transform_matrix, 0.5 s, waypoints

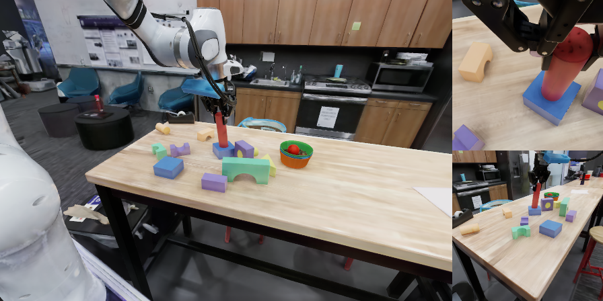R 580 -39 155, 22 0 -98, -8 -100 -2, 35. Camera -39 -380 418, 78 40 -48, 46 -89 1
matrix: 0.973 -0.084 0.215 0.580 -0.086 -0.996 0.000 -0.039 0.215 -0.018 -0.977 0.155; gripper: 0.035

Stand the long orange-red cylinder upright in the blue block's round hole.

matrix: 0.985 -0.085 0.147 0.589 -0.086 -0.996 0.004 -0.041 0.146 -0.016 -0.989 0.139; gripper: 0.000
